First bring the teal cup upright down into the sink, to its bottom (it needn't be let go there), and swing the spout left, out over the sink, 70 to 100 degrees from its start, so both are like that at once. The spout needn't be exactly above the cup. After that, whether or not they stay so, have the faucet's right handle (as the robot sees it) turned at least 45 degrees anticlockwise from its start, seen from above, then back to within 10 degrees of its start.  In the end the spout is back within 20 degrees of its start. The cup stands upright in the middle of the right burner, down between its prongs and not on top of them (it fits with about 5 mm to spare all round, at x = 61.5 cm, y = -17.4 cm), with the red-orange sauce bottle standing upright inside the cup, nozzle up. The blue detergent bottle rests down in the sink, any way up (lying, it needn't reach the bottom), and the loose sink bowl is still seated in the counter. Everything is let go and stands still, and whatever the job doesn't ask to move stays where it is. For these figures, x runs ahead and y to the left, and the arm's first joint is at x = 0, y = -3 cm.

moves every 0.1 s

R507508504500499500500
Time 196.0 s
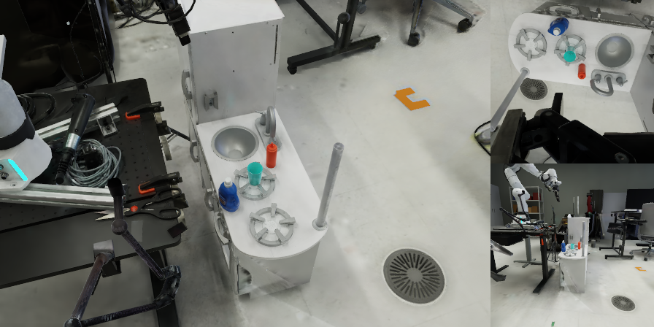C551 R467662475521598504458505591087e350559429

R514516508500497500500
R523526513501495500488
R529533517501494500488
R534536519501493500491
R536538520501493500492
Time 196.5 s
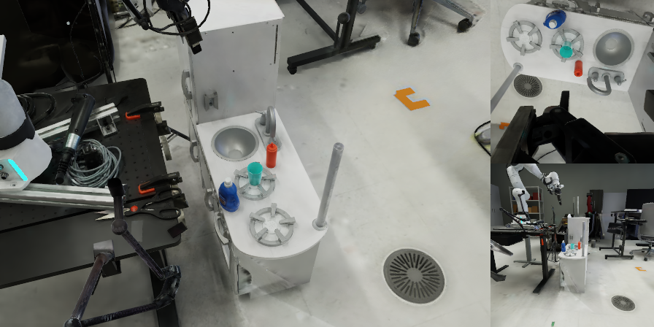C551 R473671478521598506454504589073e361557432

R538537521501493500492
R538537521501493500494
R531527516500494500500
R531528516500494500491
R532528517500493499492
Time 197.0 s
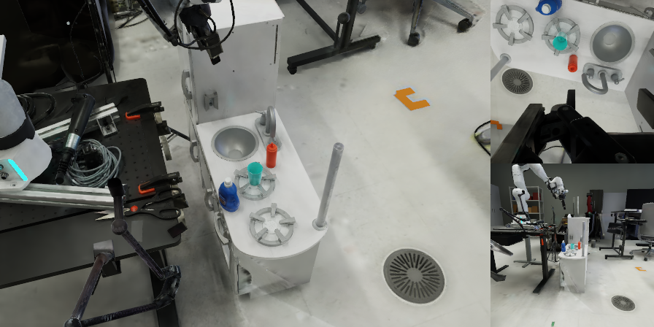C551 R483683484520598508449503586060e379558438

R535531518501493499495
R529525514500494499500
R531528515500494499491
R533529515501494499491
R536532517501493499494
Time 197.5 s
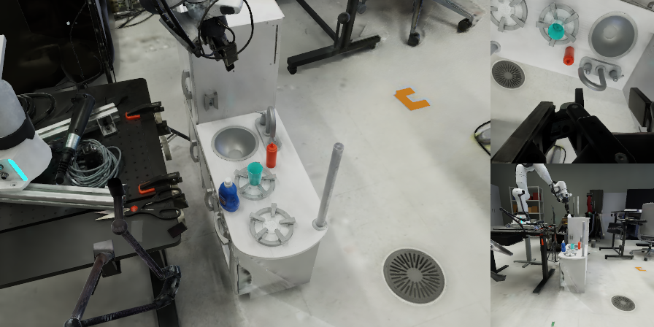C551 R491693490520598510443503582049e393563443

R530526514501494499500
R531528514501494499492
R533530515501494499492
R536533517501494499494
R530526514501495499500
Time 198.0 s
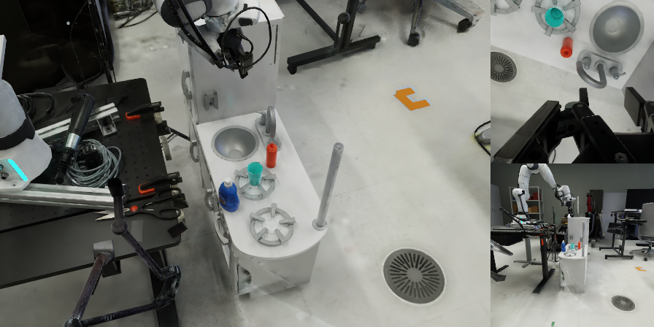C551 R500704495519597512438503578041e407569448

R531528515501495499492
R533529516501494499492
R536532518502493499494
R530526515502495499500
R531529516502495499491
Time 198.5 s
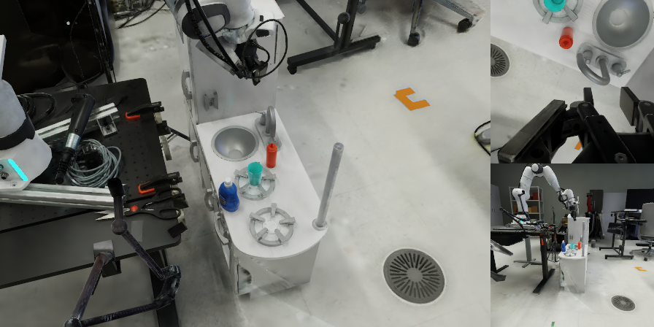C551 R509715499518597513434502575031e418578451

R533530516502494499492
R536533518502493499494
R530526515502495499500
R532528515502495499491
R533529516502494499492
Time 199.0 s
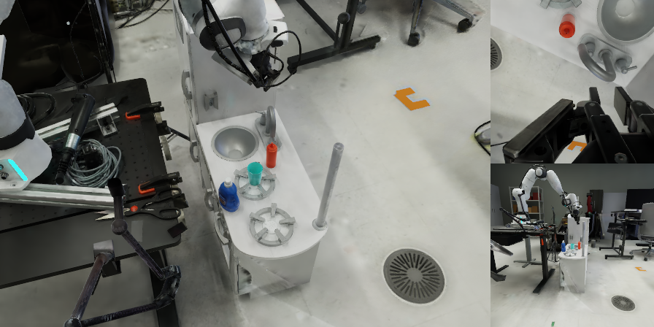C551 R518725504517597515430501571018e427589454

R536532518502493499494
R530526514502494499500
R530529514501494500492
R531531514501494500493
R533534515501493500495
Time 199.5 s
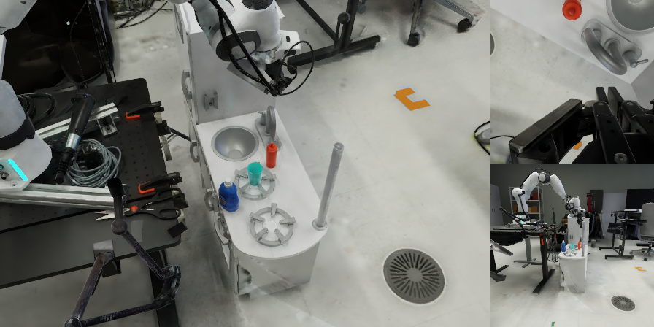C551 R527736510517597518425501567008e435602456

R532539515501493500495
R531543514501493501495
R527540512501494501500
R524542510501495500500
R522544509501496500500
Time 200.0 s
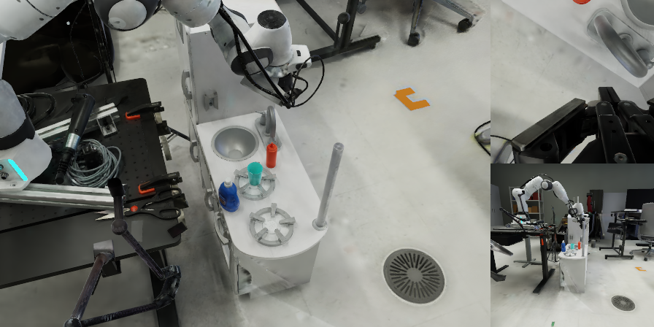C551 R534750514516597520422500562003e441619458

R518534507500496500500
R515536505500497500490
R512537504
R504535504
R496534505
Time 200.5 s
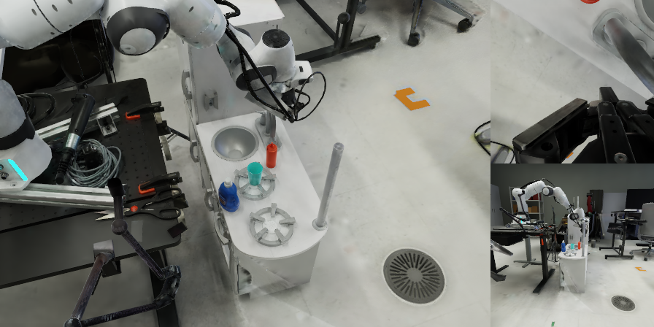C551 R536764515515597520421499561000e443632459

R487522503
R482511502
R478502497
R500500500500500500500
hold
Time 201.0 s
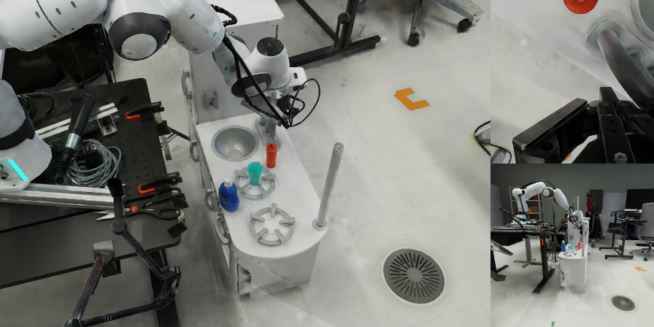C551 R533769516516597521421500561000e443635460

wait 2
R499498499
R496497499
R494495498500499500500
R492493498
R491493497499498500500
R488493497
R485492496
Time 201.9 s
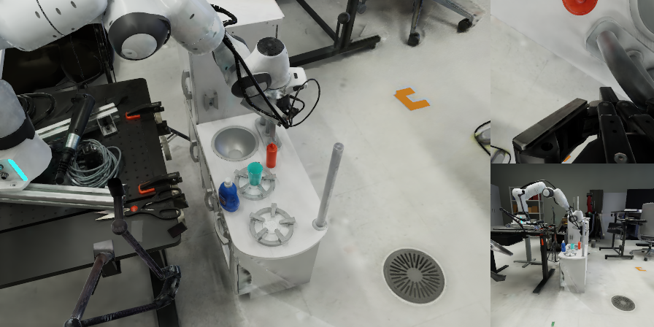C551 R532769515515597521421499561000e443635460

R483492495
R483492494
R482491494
R482491493
R484491493
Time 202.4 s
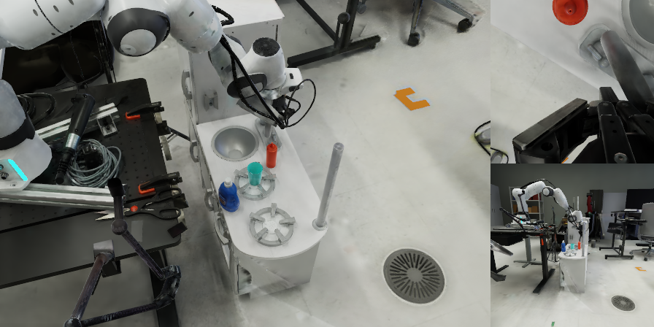C551 R529769515514597520420499560000e443632460

R484491493
R484491493
R483491494
R483491494
R482490494
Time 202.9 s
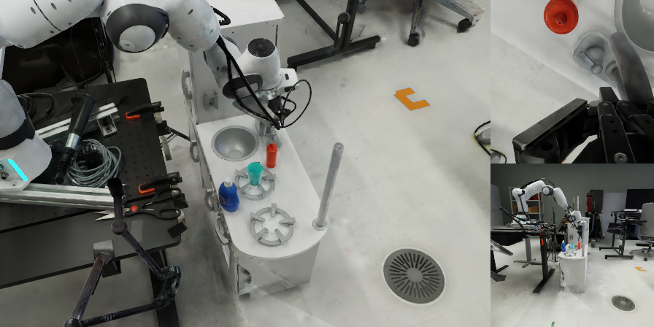C551 R526770515514597521420499560000e443630460

R483490495
R482490496
R482490497
R482490498
R482490498
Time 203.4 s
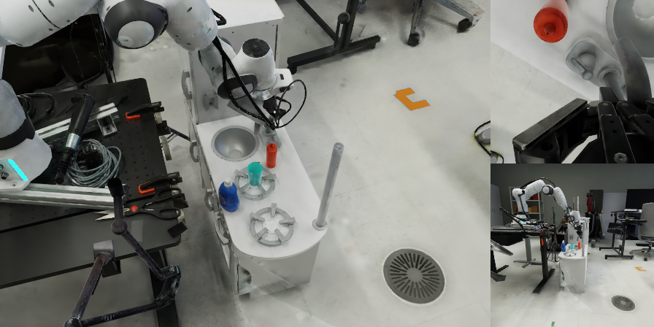C551 R522770515514597521419499559000e443628460

R483489498
R483489499
R484489499
R484489500
R485489500
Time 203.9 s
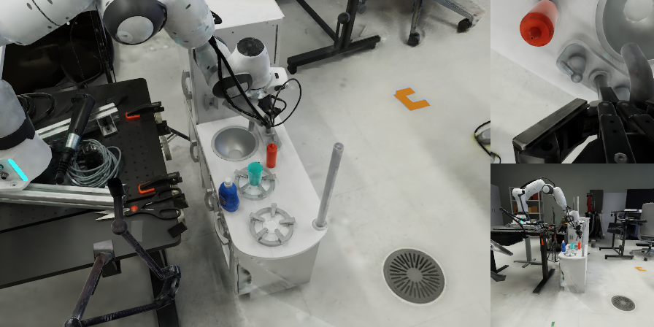C551 R519770516514597521419499559000e442626461

R485490500
R485490500
R486490500
R486490500
R487489500
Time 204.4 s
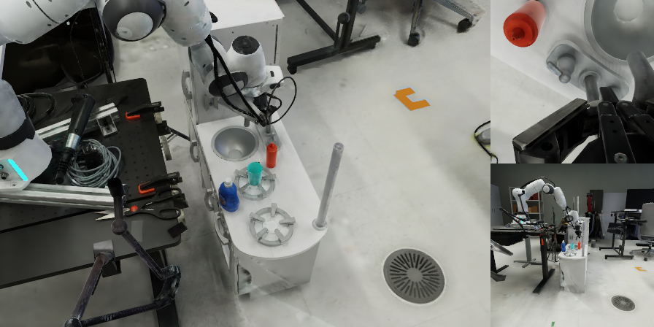C551 R515770518513597521419498559000e441625462

R489489499
R489489499
R490490499
R490490499
R490490500
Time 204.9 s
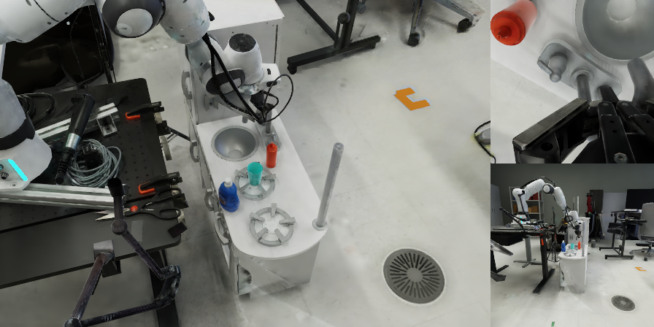C551 R513770521513597521419498559000e441625463

R492490498
R493490496
R495490494
R495490493
R496490493
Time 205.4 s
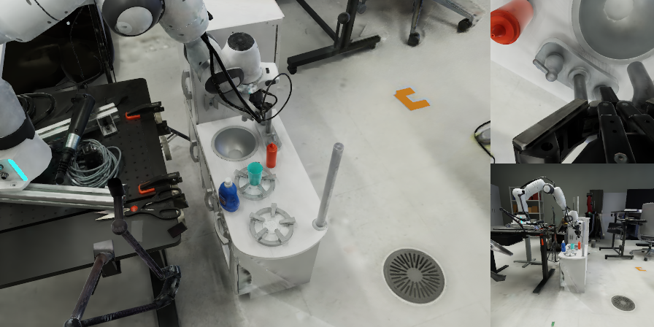C551 R512769521514597521419499559000e440624464

R496490494
R494491494
R493494496
R494498497
R496500498
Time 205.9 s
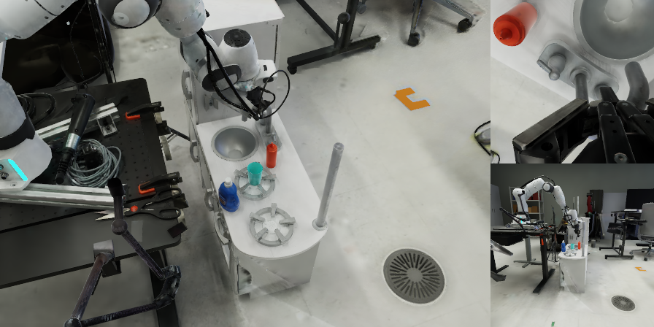C551 R511766520515597520420500559000e439621465

R499502500
R501502501
R502502501
R502502502
R502502502
R502502502
R502502502
R502502502
R502502502
R502502502
R502502502
R502502502
R502502501
R501502501
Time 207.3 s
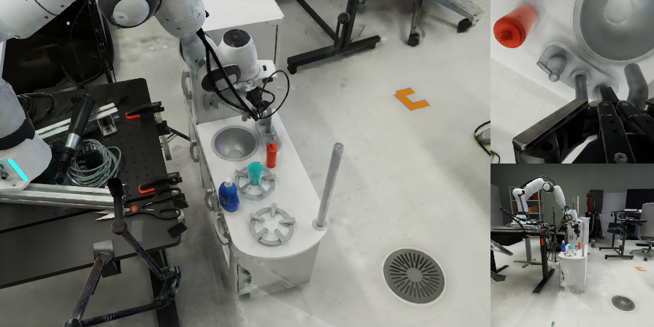C551 R511766520515597520420500560000e439621465

R501502501
hold
hold
hold
hold
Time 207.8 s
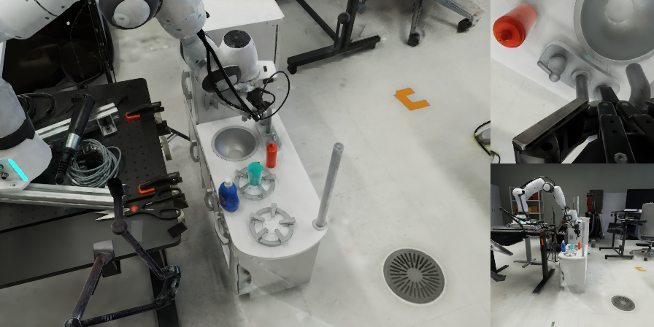C551 R511767520515597520420500560000e440621464

hold
R497499489
R494499478
R493500463500502501515
R492500451499503502515
R491497447498503502512
R491494445498503503522
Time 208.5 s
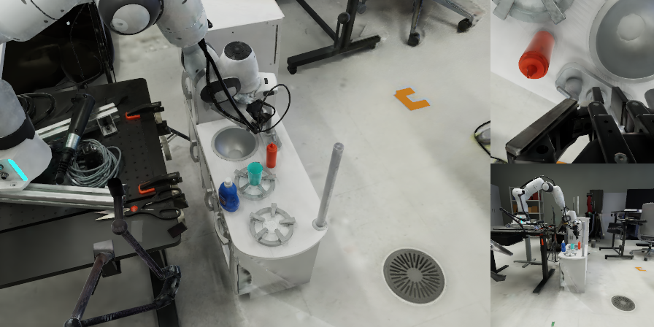C551 R512770508515597518423500563015e441621460

R490492446497503503519
R490491450497503503519
R491494450496503503532
R491498451496503503523
R492500456497502503516
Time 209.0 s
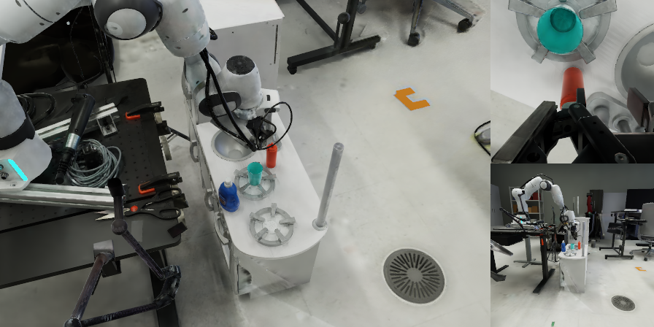C551 R512772491513598514427500568050e443619453

R492503460497501503521
R494505466498500502514
R494506471498500502513
R494507476
R495508480499499502506
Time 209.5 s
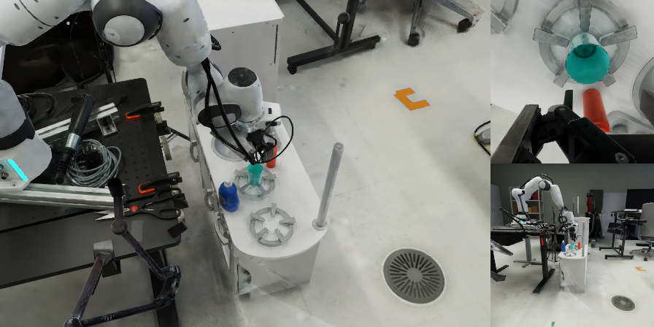C551 R512774481512599512429500570069e444620449

R496507484499498501506
R497506486
R498505488
R500505488
R501505488
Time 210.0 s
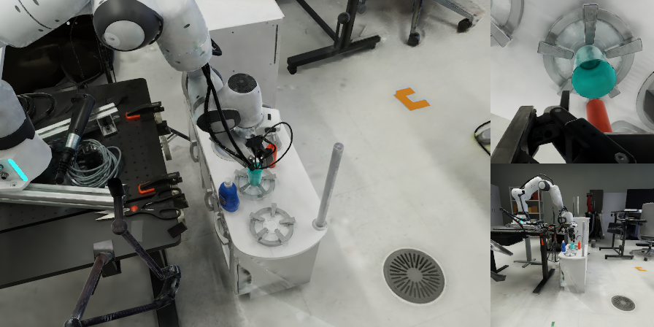C551 R511777478510599512429499570074e445621448

R502505489499498500500
R502505491
R502503493
R501502494
R501501494
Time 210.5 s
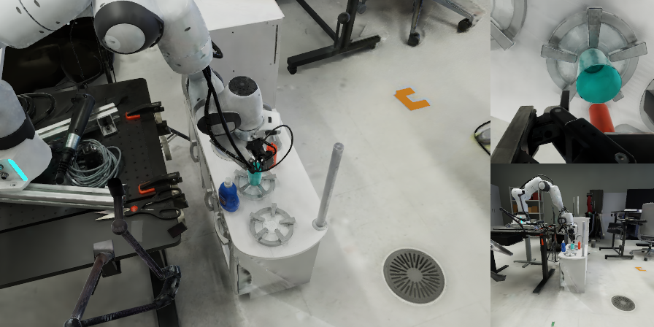C551 R511778477510599511429499570074e445622447

R501500494
R501500494
R500500494
R500500496
R499500498
hold
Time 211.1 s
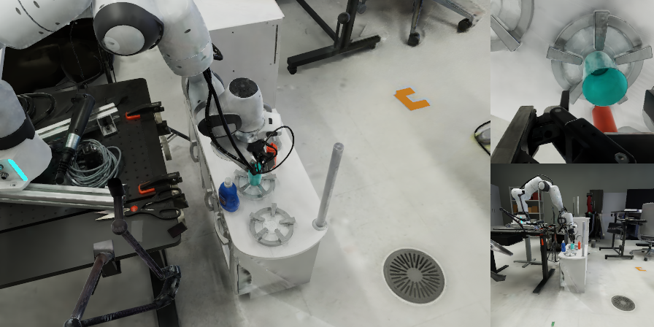C551 R512778475511599511427500569074e445622446

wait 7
R498508501
R498514501
R499518500
R502515501
R504514501
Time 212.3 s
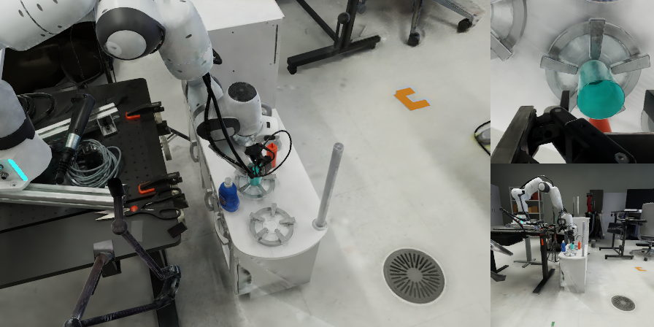C551 R509782475509599511427499569074e446625446

R506512501
R506511501
R506511501
R506511501
R507511501
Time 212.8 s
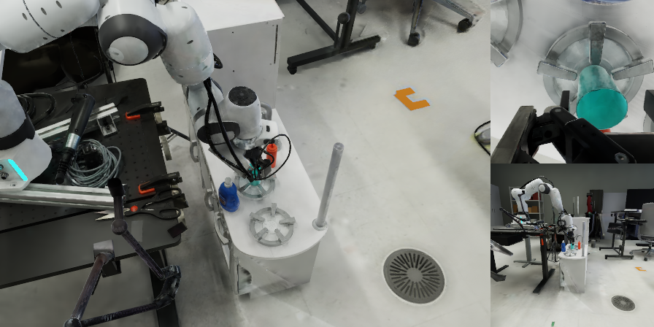C551 R509785475508599511428499569074e446628446

R507509502
R507508501
R507505501
R506503501
R506502501
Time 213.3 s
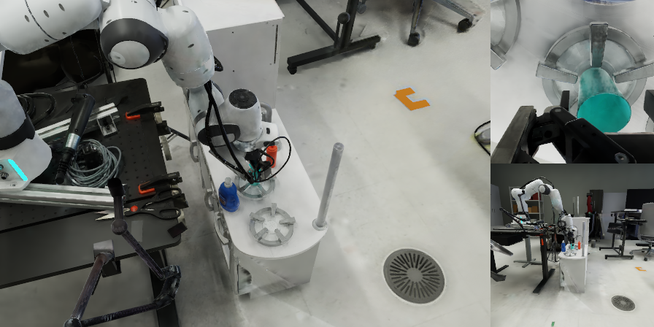C551 R509787475508599511428499569074e446630446

R506501501
R506501501
R505501501
R504502501
R502502500
hold
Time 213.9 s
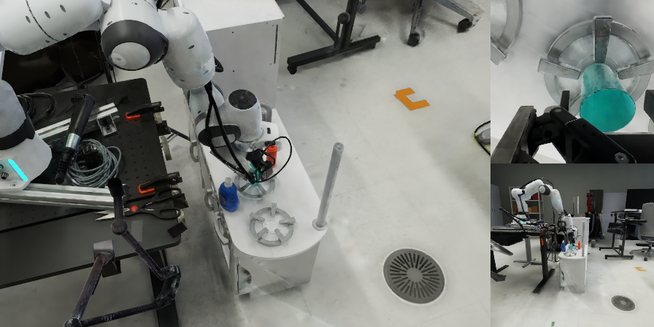C551 R511788476510599511427499569074e447631446

hold
hold
hold
hold
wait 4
R500499500500500500460
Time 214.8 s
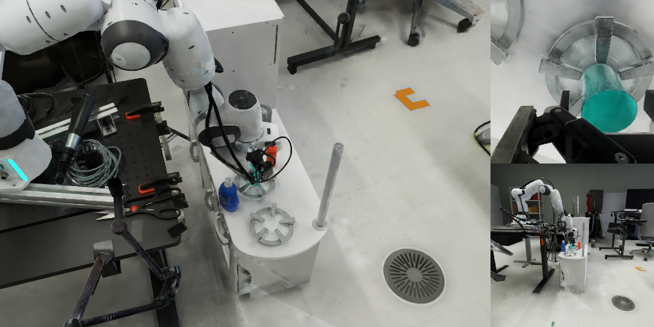C551 R511788475510599511427500569072e447631447

R500499500500500500460
R500499500500500500460
R500499500500500500460
R500498500500500500460
R499498500500500501460
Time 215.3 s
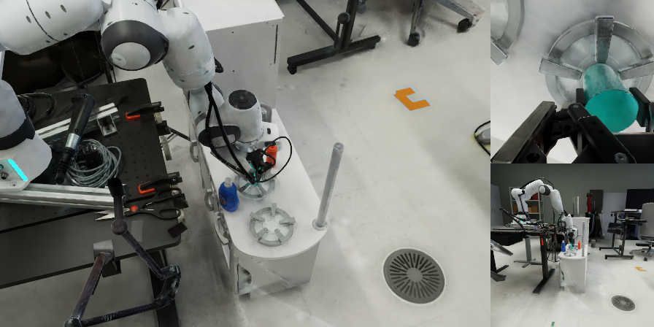C551 R511788475510599511427500569047e446631447

R497492500500500501460
R495486499500500501460
R494478499
R492470499
R491465498
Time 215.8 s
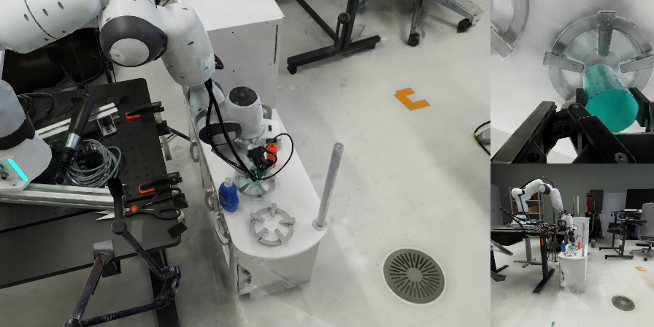C551 R512784476511599511427501568047e446628447

R490462498
R486465505
R481469511
R475479525500501503490
R470486536500502503490
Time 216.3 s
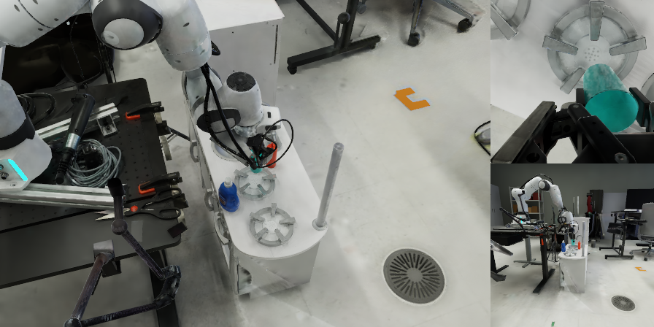C551 R511775480512599511426501567047e444620449

R469491541500502503490
R470494543500503503490
R473496541500503502490
R475496539499503501490
R482496526499504501490
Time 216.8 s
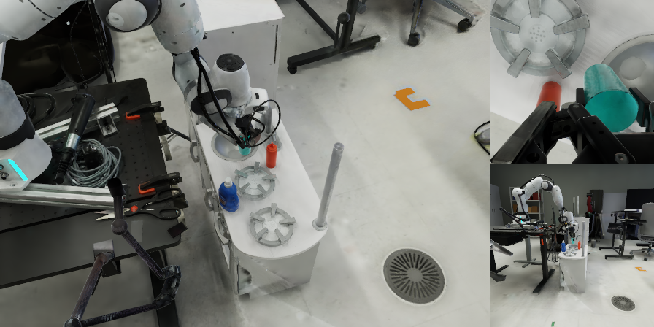C551 R502775497510599512425500566047e441619459

R483502526500504501490
R484507528500504501490
R484512531500504501490
R485523532500504500490
R488533532500503500490
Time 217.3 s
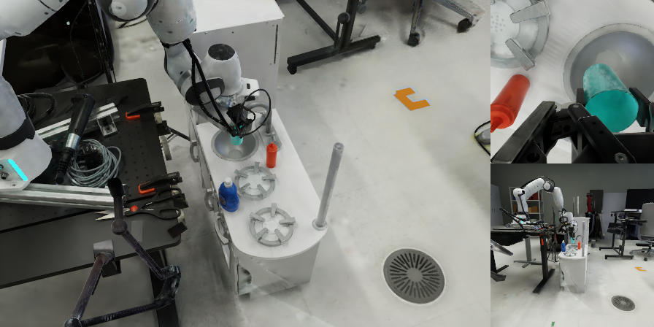C551 R496777509510599511425500567047e438621468

R492537528500503500490
R497545522501504500490
R501549517501504500490
R504546513501504499490
R505544509501504499490
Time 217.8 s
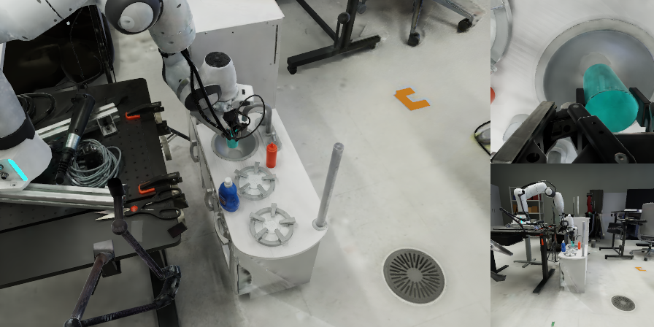C551 R492789516509599510425500566047e437632474

R506539508501504499490
R506534507501504499490
R506529507501504500490
R505525506501504500490
R504522505501504500490
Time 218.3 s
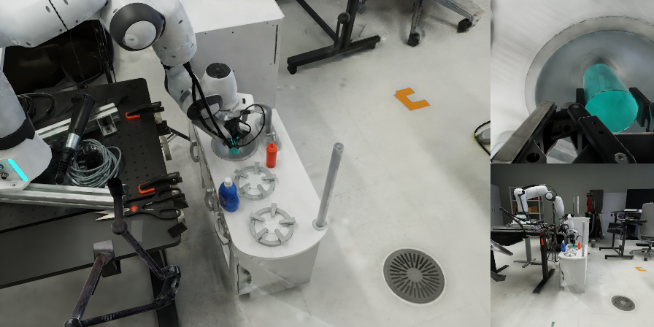C551 R494800517510599511425501566047e436644475

R502519504501504501490
R501517503501504501490
R500515503501504501490
R500515503501504501490
R500513503500504501490
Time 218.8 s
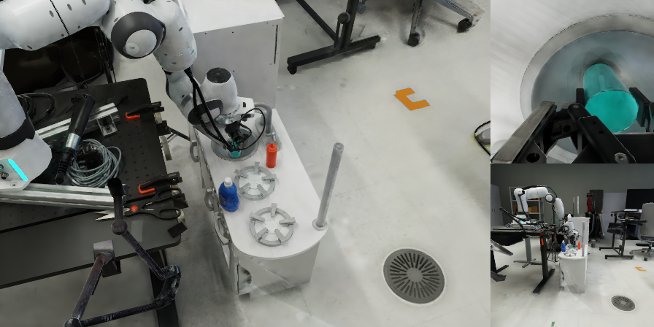C551 R494804518511599511425501567047e436649475

R499512503500504501490
R499509502500504502490
R499507501500504502490
R499506500500504502490
R498505500500504502490
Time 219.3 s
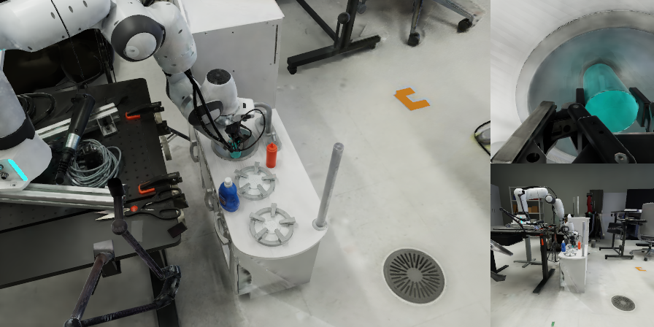C551 R495806519512599511426501567047e435651475

R498505499500504502490
R498505500500503502490
R498504500
R498504500
R498504500
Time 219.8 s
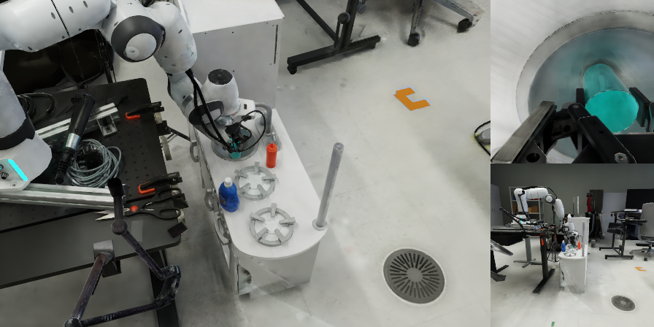C551 R495806519510599511428500569047e435651475

R498503500
R498503500
R497500499
R496497499
R492490496
R489483493
R489472490
R490461487
R494441483
